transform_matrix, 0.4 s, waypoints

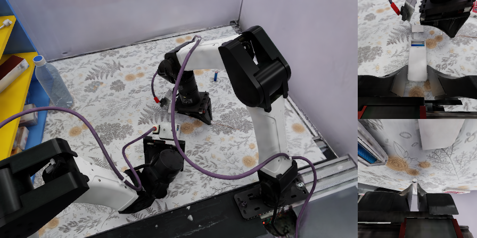R 283 -224 26, -16 -19 -97, 79 -61 -1, 12. L 223 -74 23, 85 -40 -36, -42 -91 0, 54. Camera -137 3 702, 55 -17 -82, -31 -95 0
right matrix: 0.590 0.790 -0.165 0.283 0.766 -0.613 -0.194 -0.224 -0.255 -0.012 -0.967 0.026; gripper: 0.012
left matrix: 0.326 -0.424 0.845 0.223 -0.150 -0.906 -0.397 -0.074 0.934 0.002 -0.358 0.023; gripper: 0.054

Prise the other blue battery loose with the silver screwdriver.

right matrix: 0.570 0.818 -0.076 0.289 0.816 -0.574 -0.067 -0.201 -0.099 -0.024 -0.995 0.092; gripper: 0.000
left matrix: 0.335 -0.416 0.845 0.226 -0.157 -0.909 -0.386 -0.071 0.929 -0.004 -0.370 0.022; gripper: 0.040
